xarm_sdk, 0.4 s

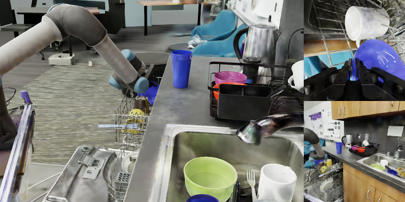R 729 518 573, 64 34 -69, -57 -39 -72, 7. Camera 260 -987 1146, 26 88 -40, 96 -29 0
arm.set_servo_cartesian([729.4, 518.0, 572.9, -133.5, -3.1, -58.7])
arm.set_gripper_position(74)

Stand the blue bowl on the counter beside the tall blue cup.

arm.set_servo_cartesian([710.3, 513.0, 672.0, -135.6, -6.8, -57.1])
arm.set_gripper_position(0)
